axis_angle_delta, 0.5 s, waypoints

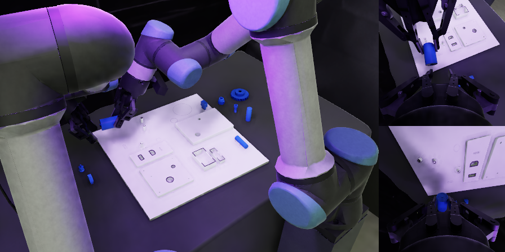R 554 19 94, 16 46 -88, -95 32 0, 30. L 563 101 80, -20 -39 -90, -88 48 -1, 43. Camera -272 427 835, 59 -48 -65, -63 -77 0

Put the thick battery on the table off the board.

right position: 0.0 0.0 0.0; rotation: -0.14 -0.36 -0.92 0.1; gripper: 0.0
left position: 1.4 -0.7 0.9; rotation: -0.21 0.15 0.97 10.0; gripper: 4.3
